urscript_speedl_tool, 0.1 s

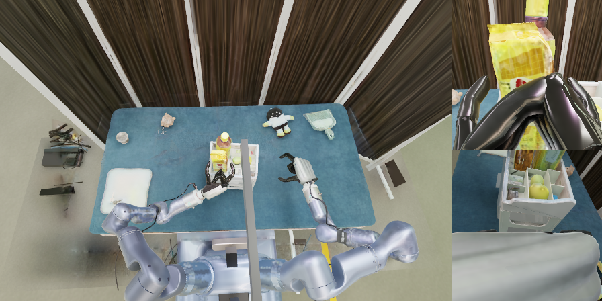R 254 962 340, -80 56 21, 9 -24 97, 82, tips -14 83 132, -24 151 141, -26 84 88, -42 83 81, -55 84 64. L -6 917 340, 6 2 100, 100 -2 -6, 81, tips 28 80 129, 46 149 138, 36 81 79, 48 81 65, 66 80 60. Camera 1229, 2 92 40, 100 -2 0

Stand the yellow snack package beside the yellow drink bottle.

speedl(in_tool([0.000, 0.000, 0.000, 0.00, 0.00, 0.00]), a=5) # right
rq_move(43) # right
set_thumb([0.000, 0.000, 0.000]) # right
set_index([0.000, 0.000, 0.000]) # right
set_middle([0.000, 0.000, 0.000]) # right
set_ring([0.000, 0.000, 0.000]) # right
set_little([0.000, 0.000, 0.000]) # right
speedl(in_tool([0.079, 0.001, -0.121, 0.00, 0.00, 0.00]), a=5) # left
rq_move(40) # left
set_thumb([0.000, 0.000, 0.000]) # left
set_index([0.000, 0.000, 0.000]) # left
set_middle([0.000, 0.000, 0.000]) # left
set_ring([0.000, 0.000, 0.000]) # left
set_little([0.000, 0.000, 0.000]) # left
